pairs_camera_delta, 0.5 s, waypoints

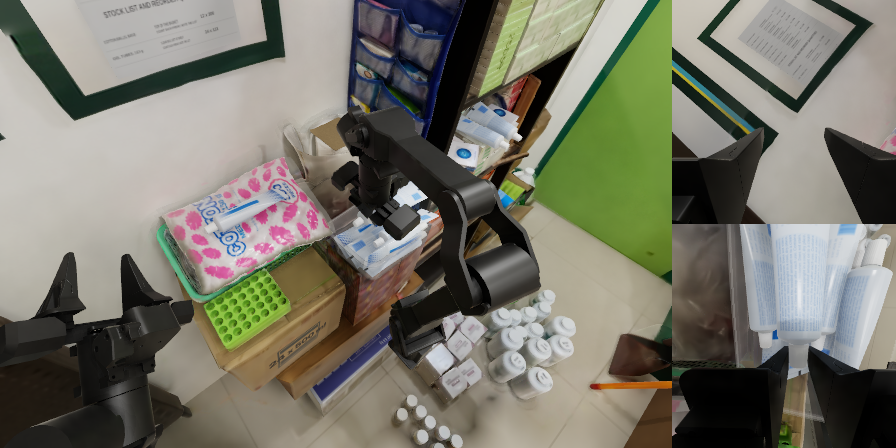R 75 -12 674, 6 50 86, 66 63 -41, 14. L -274 46 373, -31 -91 26, 42 11 90, 56. Camera 663, 0 -61 -79

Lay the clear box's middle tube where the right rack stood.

R: position x=+7 y=-17 z=-41 rotation rx=+5.2 ry=-2.1 rz=+4.4 grip=-14 | L: position x=+0 y=+0 z=+0 grip=-1
